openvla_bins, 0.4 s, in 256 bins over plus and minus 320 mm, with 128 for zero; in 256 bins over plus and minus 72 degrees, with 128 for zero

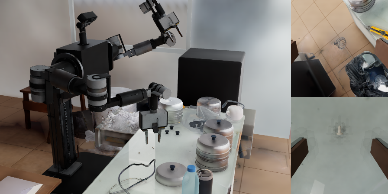R 39 229 1736, -1 94 34, -95 10 -29, 61. L 214 -401 2238, 53 84 9, -76 52 -39, 74. Camera 852, 0 -94 -34

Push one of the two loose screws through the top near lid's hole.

128 129 128 128 129 128 155 128 128 128 128 128 128 255
